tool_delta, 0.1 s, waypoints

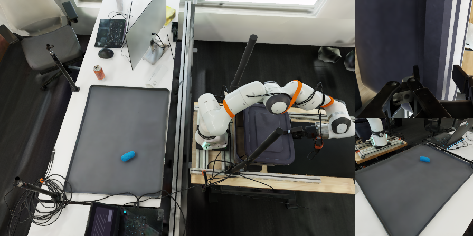R 669 1269 531, -90 42 7, -42 -91 3, 50. Camera 1485, 1 89 45, 100 -1 0

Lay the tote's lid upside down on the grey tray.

R500500500501501500459
